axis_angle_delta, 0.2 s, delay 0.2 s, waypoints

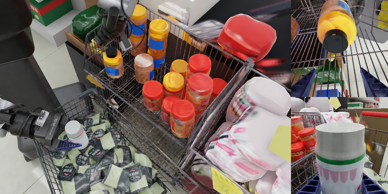R 314 180 213, 50 87 -4, 87 -50 0, 55. L -94 391 215, -33 -12 -94, 34 -94 0, 78. Camera 700 262 1001, -50 19 -84, 35 94 1

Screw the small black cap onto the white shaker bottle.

right position: 0.0 0.0 0.0; rotation: 0.60 -0.38 -0.71 0.4; gripper: 1.3
left position: 0.3 0.5 -0.6; rotation: -0.27 0.09 -0.96 0.3; gripper: 7.9
